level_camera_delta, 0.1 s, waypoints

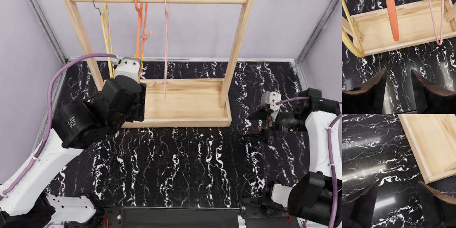R 246 741 414, -88 38 28, 29 -4 96, 64. L -111 594 407, 16 53 83, 98 1 -19, 41. Camera 960, -1 85 53, 100 1 0

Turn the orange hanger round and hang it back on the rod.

done
